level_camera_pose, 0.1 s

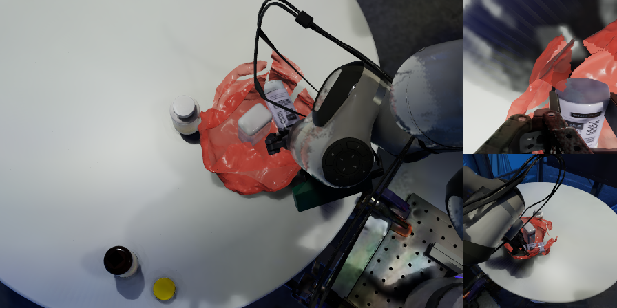R 115 1146 340, -13 91 41, -96 0 -29, 43. Camera 1184, 0 97 25, 100 0 0
R529787335487591541404500471043

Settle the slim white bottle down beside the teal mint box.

R529784328491591540403500477003
